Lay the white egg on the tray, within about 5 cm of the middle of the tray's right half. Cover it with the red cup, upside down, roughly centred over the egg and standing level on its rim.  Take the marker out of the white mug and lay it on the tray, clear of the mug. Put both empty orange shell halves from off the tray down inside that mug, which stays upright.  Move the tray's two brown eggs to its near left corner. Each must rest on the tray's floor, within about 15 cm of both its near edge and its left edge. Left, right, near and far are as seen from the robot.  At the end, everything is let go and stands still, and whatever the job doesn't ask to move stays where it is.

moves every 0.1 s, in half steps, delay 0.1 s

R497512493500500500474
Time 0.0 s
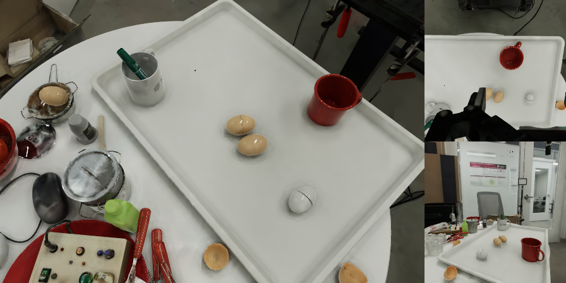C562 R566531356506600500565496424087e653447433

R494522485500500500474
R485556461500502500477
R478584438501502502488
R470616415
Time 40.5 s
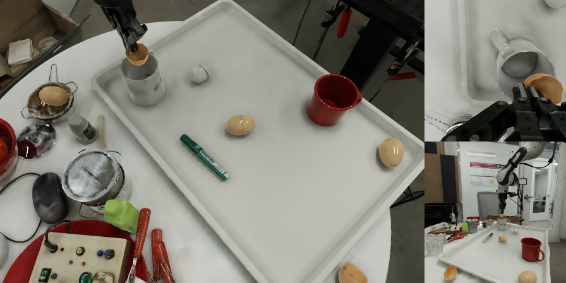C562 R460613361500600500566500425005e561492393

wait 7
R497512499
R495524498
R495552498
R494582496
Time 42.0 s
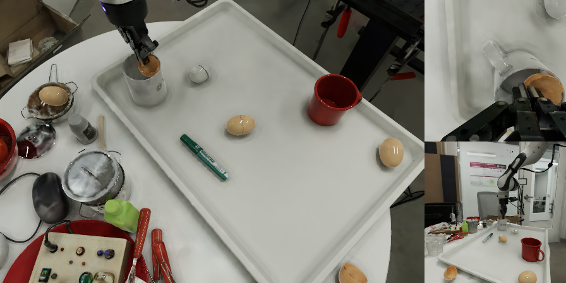C562 R463626361503600501566499425005e558498392

R471550488499502507495
R472530490499502507495
R472518490499502507514
R473514492499502507507
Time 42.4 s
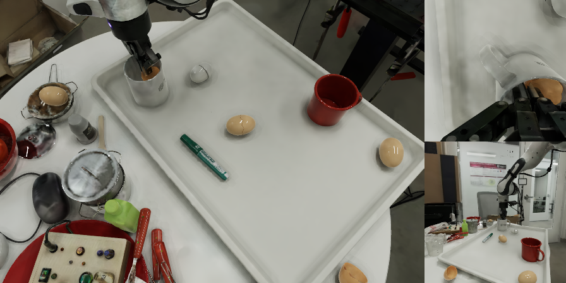C562 R463631361503600501566499425005e557502391

R475514493499502507506
R475516493
R481516495
R485514496
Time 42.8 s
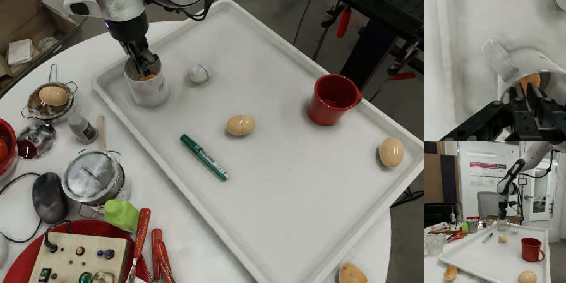C562 R461632360501600500565500424011e557503391

R490510498
R496504500
hold
R502502504
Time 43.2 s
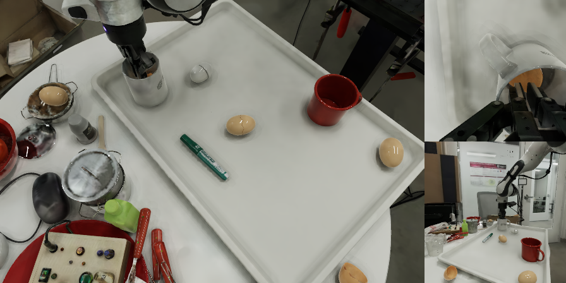C562 R459632360500600500565500424011e557505391

R503502503
R503502503
R503502503
R503502503
R503502503
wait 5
R503486501
R503472501
R503434501
R503398501
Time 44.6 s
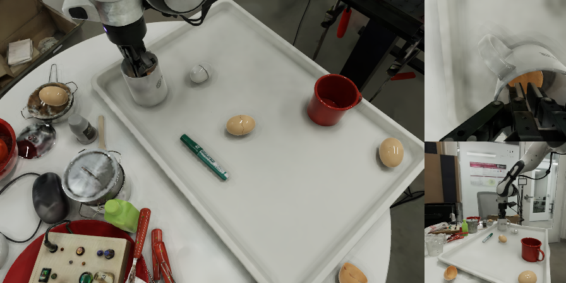C562 R459632360499600500565500424011e557504391

R517380495501502497540
R537374491500506496540
R583404471501518493540
R624436453501528493539
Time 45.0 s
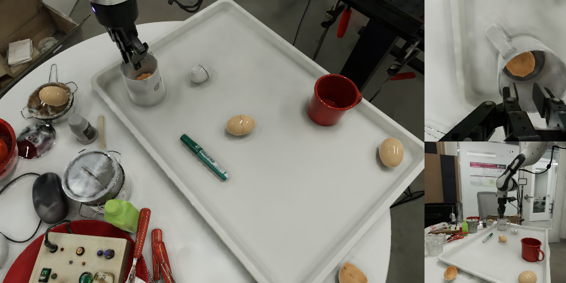C562 R459619358497600499563501422034e560496390

R660466436501538493529
R675482427500544496520
R683492428501546497510
R682496433502546499500
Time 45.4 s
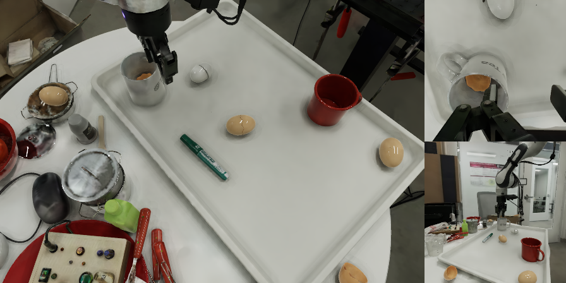C562 R479619346500600500546500411064e568485384

R678504437502546499500
R671510437500548500500
R649522447499542498500
R627532456499536498500
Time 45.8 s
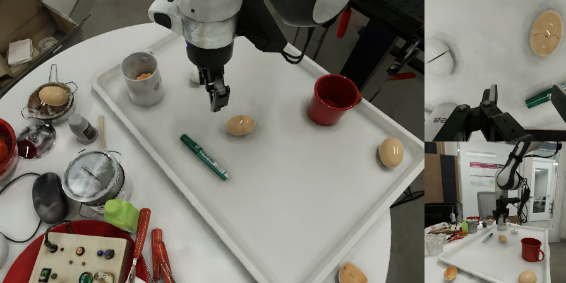C562 R503625335500600500524500403064e576479377

R584532477500524500500
R546528491500514500500
R519514498498508501500
R504504500
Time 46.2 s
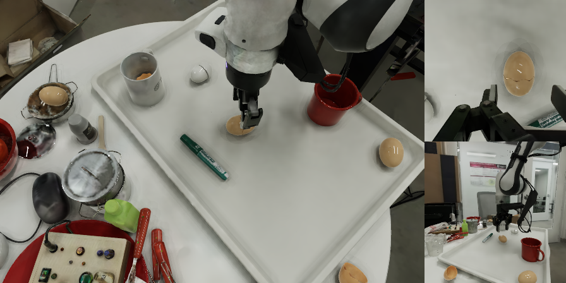C562 R514631332500600501515501401064e579479372

R501496497
R504492494
R506492493
R506492493
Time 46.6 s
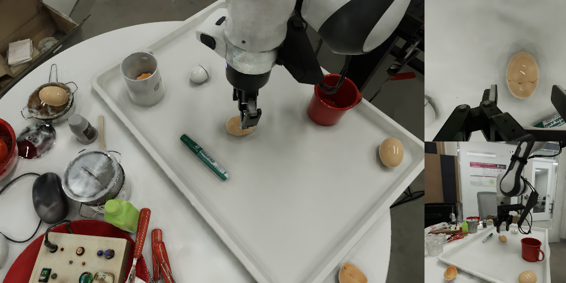C562 R513631333500600500513501401064e579479372

R506492493
R506492493
R506492493
R505492496
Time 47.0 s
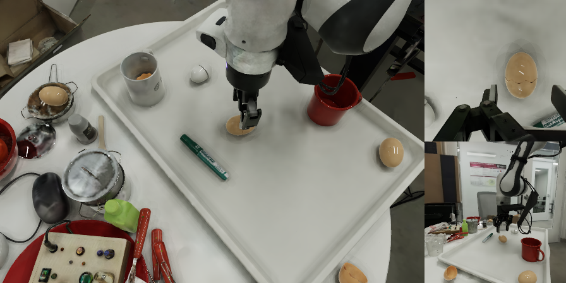C562 R514631332500600500513500401064e579479372

R504494498
R503498503
R504500505
R504500505
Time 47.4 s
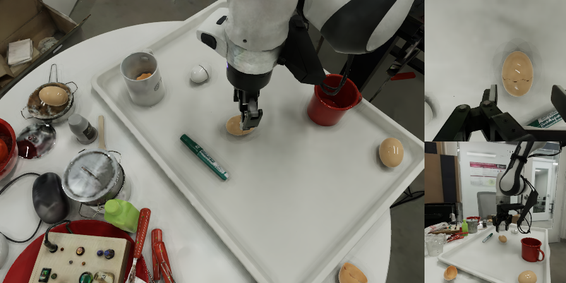C562 R514630331500600500513500401064e579479372

R503500503
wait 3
R501512502502496499500
R501524502502492499500
R501546502502490499500
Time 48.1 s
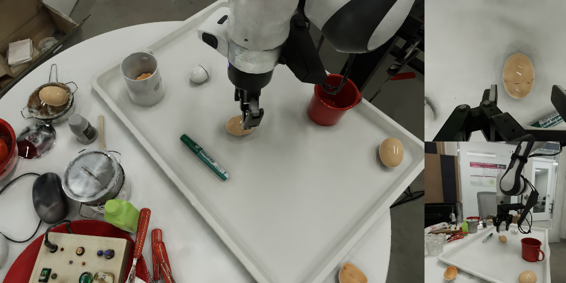C562 R514630332500600500514500401064e579479372

R498568501502490499500
R494576501500492500500
R486578497499492503500
R480566493499494503500
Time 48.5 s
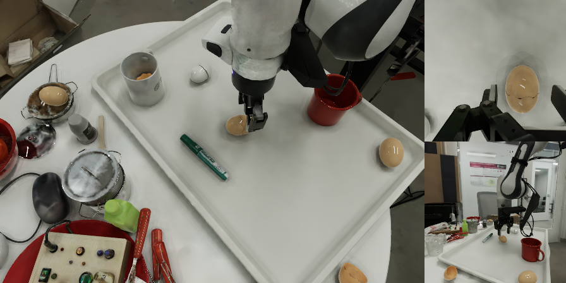C562 R517637333502600501516501401064e578482371

R478554490498494505500
R477538488498496505500
R480528489498496505500
R481522491
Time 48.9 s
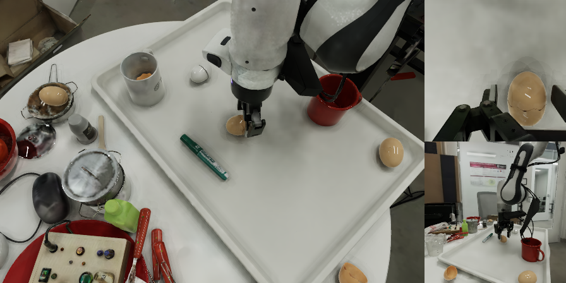C562 R517641333502600501516501401064e576486370

R481518491
R481518491499496503460
R482518493499496503460
R484518494499496503460
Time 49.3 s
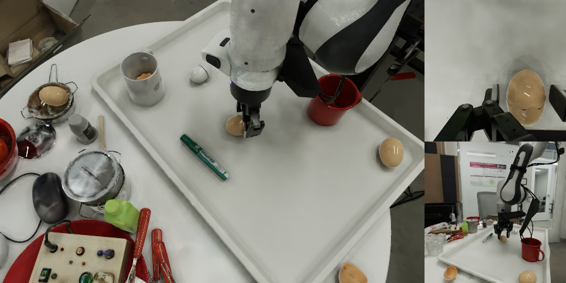C562 R516642332501600501517500401050e576486370

R489516496499496503460
R495514498500498500460
R497514499500498500460
R498512501500498500460
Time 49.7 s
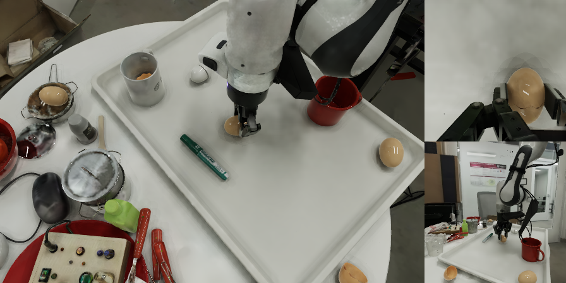C562 R514642332500600500518500402043e575487370

R501512502
R501512502
R501512502
R501512502
R501512502
R501512502
R501512502
R501512502
R503498501
R503484501
R524448496500504500490
R546412491500506500490
R595394479502516499490
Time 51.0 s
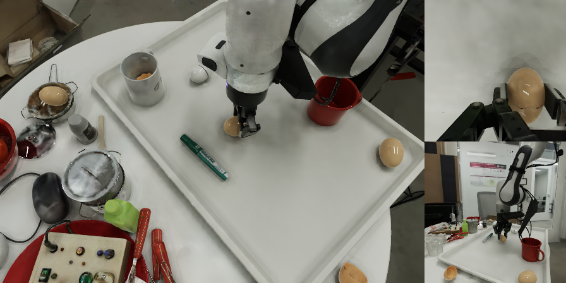C562 R514641331500600499518499402043e577485369

R642384472502524499490
R678390469504528498490
R694396476504532498490
R693402483503534501490
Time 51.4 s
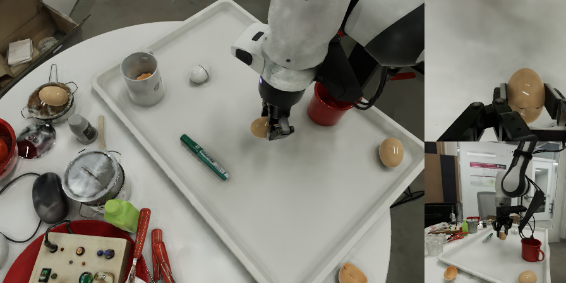C562 R534629322501600499508499400043e588475368

R688406487501536502490
R681420492501536502490
R677434492500536500490
R643494499500530500490
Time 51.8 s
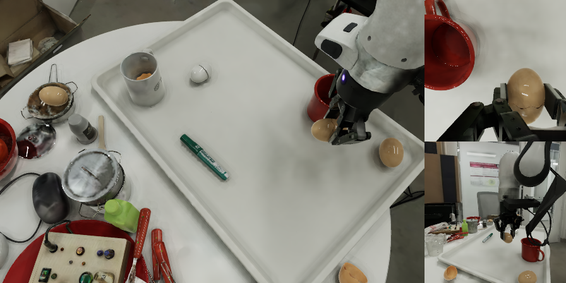C562 R560621315500600500494500400043e603466366

R611548505500526500490
R562590517500518500490
R528616519502514499490
R507604517502510499490
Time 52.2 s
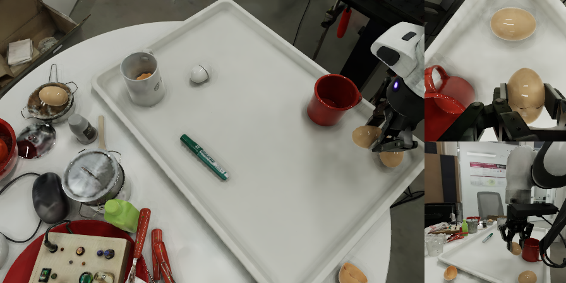C562 R575629315500600499487499401043e608468361

R497582508500508500490
R496552500500508500490
R497530497500506500490
R500510496
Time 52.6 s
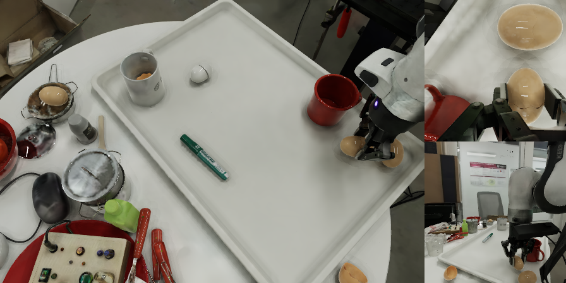C562 R574642316500600501485501401043e604476355

R500498496
R502496499
R503496501
R503496503
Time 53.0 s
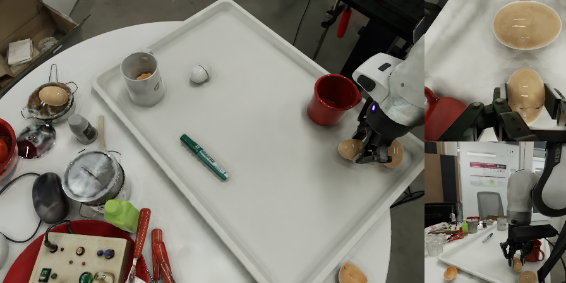C562 R574642315500600500485500401043e603478354

R503496503
R503496503500504500514
R503496503500502500513
R503496503500502500513
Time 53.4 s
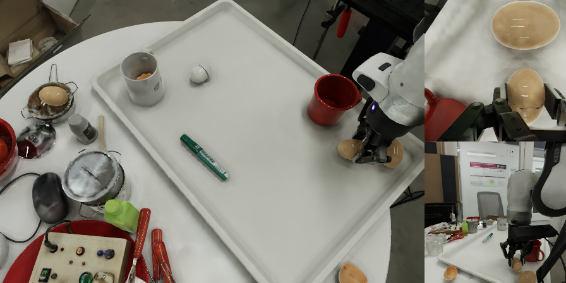C562 R574642315500600500483500401050e603478354

R503496503500500500507
R503496503
R503496503
R503496503
R502496504
R501496502
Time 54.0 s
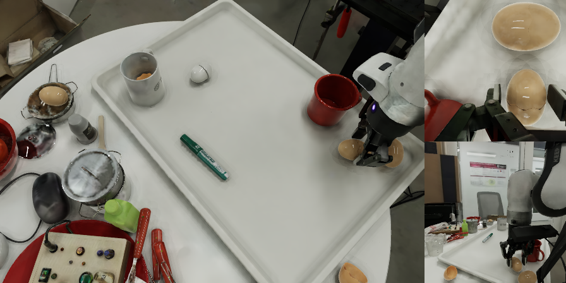C562 R574642316500600500483500401057e603478354

R501496502
R500496500
R500494500
R500494500
R500496500
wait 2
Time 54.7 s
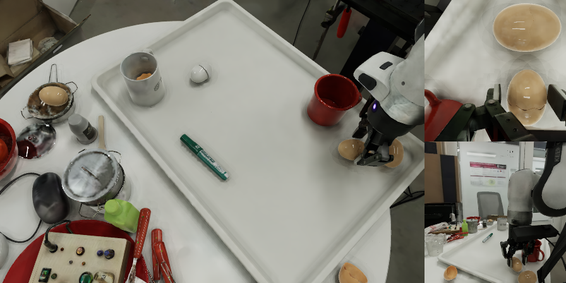C562 R574642316500600500483500401057e604477354

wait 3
R500486500
R500474500
R497438488499494503500
R495406478498488505500
R492400440496468517469
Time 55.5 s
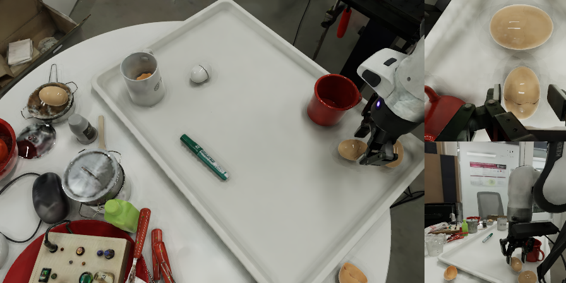C562 R573636313498600498485497401057e607474356

R490404411495448524469
R490436385494434533473
R486470371494426537483
R474498359493422540493
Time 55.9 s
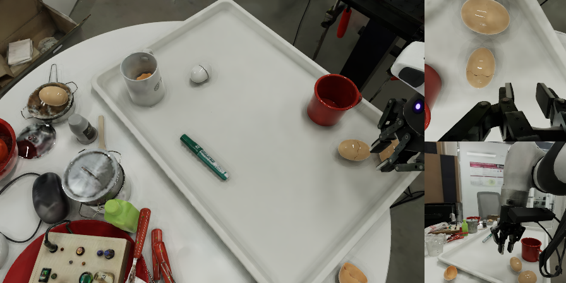C562 R574622297486598490513491401025e617469357

R463516353492420543500
R454528348491420545500
R453532344490420548500
R451544351493428544500
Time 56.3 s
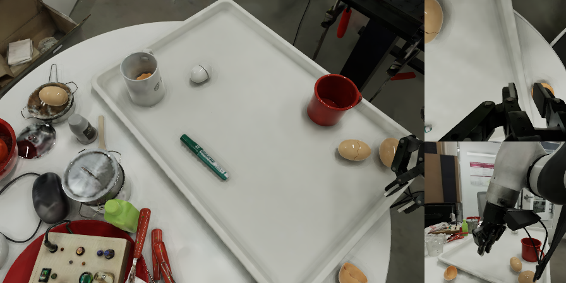C562 R571620277474593475551491414025e623476350

R455552358493434540500
R458560392497454529500
R459562424498470520500
R467552453501482513500
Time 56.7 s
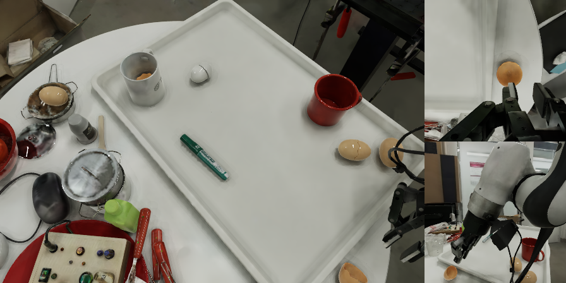C562 R568625261468588465570497429026e625487343

R477538471501488508500
R481524480501490506500
R485516485500492504500
R486514488502492504500
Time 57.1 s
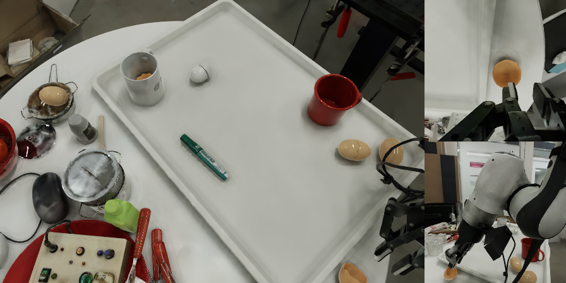C562 R566628259467587464572498431026e625492340

R485516491502492504500
R486516493502494504500
R489514496
R496508495
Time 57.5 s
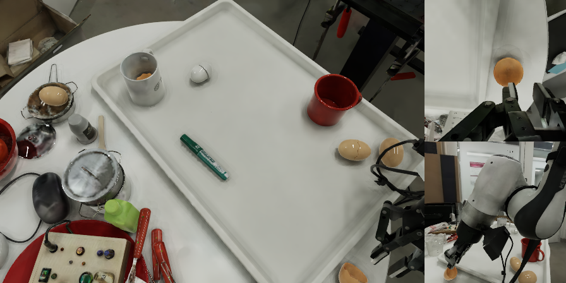C562 R564629258467587463574500433026e624493340

R500504496
R503498497
R504496500
R503496501
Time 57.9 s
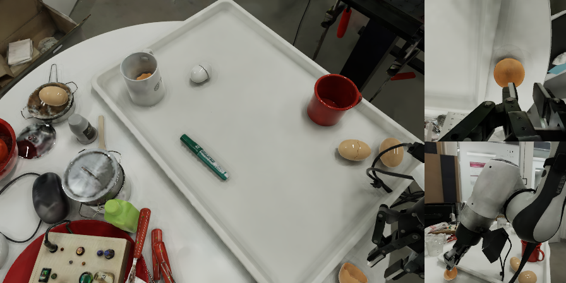C562 R564630257467587463574500433026e624495339

R503496503
R503496503
R503496503
R503496503
R503496503
R502496504
R502496504
R500496504
R500496504
R499508498500510500500
R499518492500518500500
R493538483502520499500
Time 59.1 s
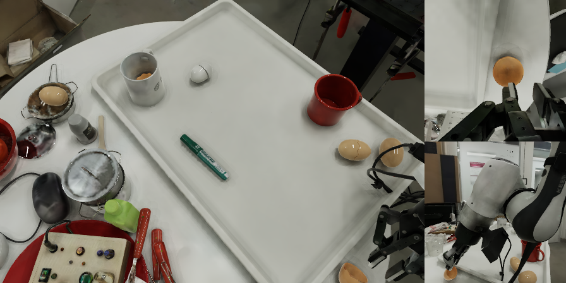C562 R564630257466586463573500432026e624495339

R486558478502518499500
R479568472502512499500
R472572471500508500500
R471564473500506500500
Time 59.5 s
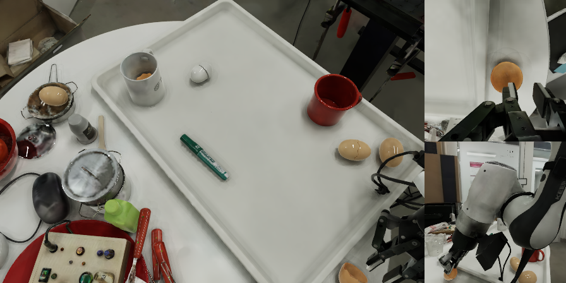C562 R564635255464587466570500428026e626499337

R474556474500506500500
R480542478499506498500
R488532481499506498500
R492524486499506498500
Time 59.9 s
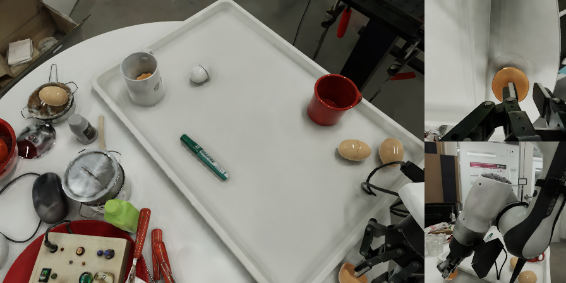C562 R561639253463586465570501428026e625504336

R495522489500506496500
R496520491500506496474
R495522493501506497474
R497520493499504498478
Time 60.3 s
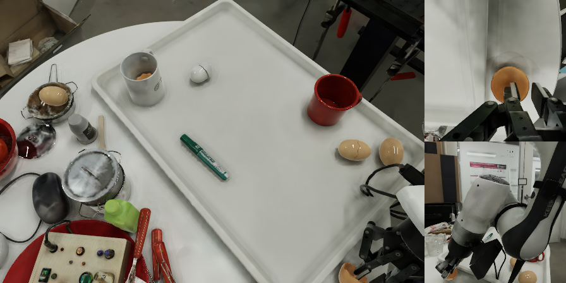C562 R560640253463586466569501427012e624506336

R499516494499502498488
R501512497499502498495
R503512501501500497495
R502512504502500499495
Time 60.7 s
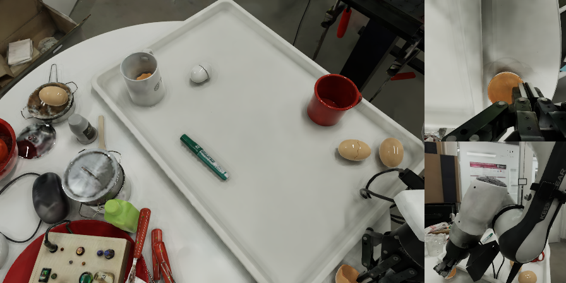C562 R560640251463586466568500426005e624506336

R502512506
R504512505
R504512505
R504512505
R504512505
R503512507
R503512507
R503512507
R503498507
R503482507
R498440512
R494398516504500498495
R472358542507500495495
R452330571508498492495
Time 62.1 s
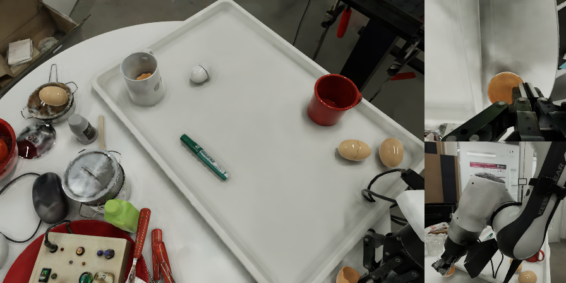C562 R558634250463586466567499426005e621501338

R425346610512498488495
R414374639515496485495
R406412656517494484495
R405440660514494483495
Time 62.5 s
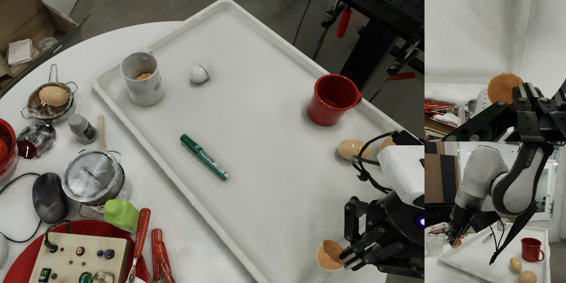C562 R542617264467590471565500424005e610485348

R408458657514494483495
R410466652513492486495
R412468644513492486495
R410466641513492486495
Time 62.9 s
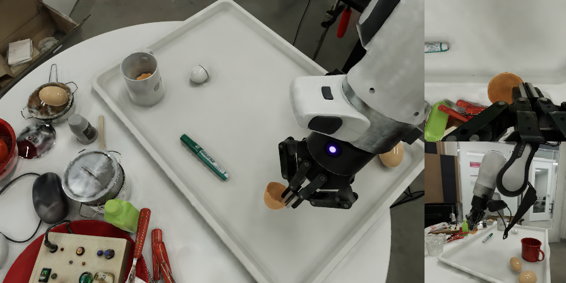C562 R523615286474594477564499423005e592477362

R409466639514492487495
R405466639514492487495
R402468636514492487495
R399470630514494487495
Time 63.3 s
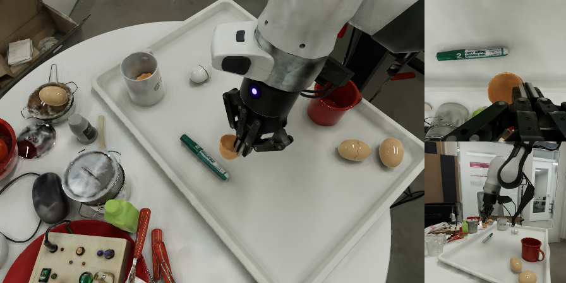C562 R506613308482597484564499423005e580475376

R398472627514494487495
R397474625513494486495
R394478619513494486495
R391484616513496486495
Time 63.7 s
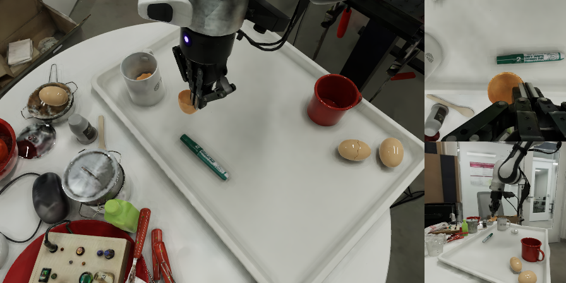C562 R488609329489599491564500423005e573476387

R387490616512496486495
R383494613512496486495
R392502603510496487495
R400508591511496489495
